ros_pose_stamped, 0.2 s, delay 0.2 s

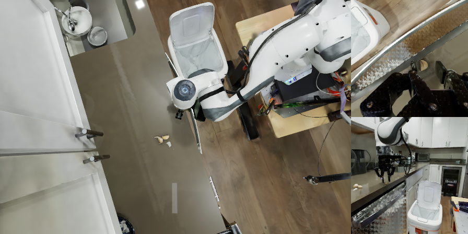R 580 57 29, -2 -1 -100, 56 83 -2, 38. Camera 668 222 1149, -4 -11 -99, -95 30 0
pose: {position: {x: 0.5802, y: 0.0567, z: 0.0295}, orientation: {x: -0.295, y: -0.955, z: 0.007, w: 0.007}}
gripper: {position: 0.0379}

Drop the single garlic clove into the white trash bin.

pose: {position: {x: 0.5820, y: 0.0562, z: 0.0146}, orientation: {x: -0.282, y: -0.959, z: 0.001, w: -0.002}}
